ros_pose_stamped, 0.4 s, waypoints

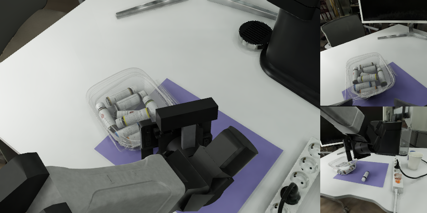R 471 20 137, 48 82 -31, 85 -52 -8, 74. Camera 149 -244 819, 44 38 -81, 65 -76 0
pose: {position: {x: 0.4710, y: 0.0201, z: 0.1366}, orientation: {x: -0.718, y: -0.373, z: -0.496, w: 0.316}}
gripper: {position: 0.0740}

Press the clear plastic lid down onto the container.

pose: {position: {x: 0.4730, y: 0.0020, z: 0.1583}, orientation: {x: -0.701, y: -0.388, z: -0.515, w: 0.305}}
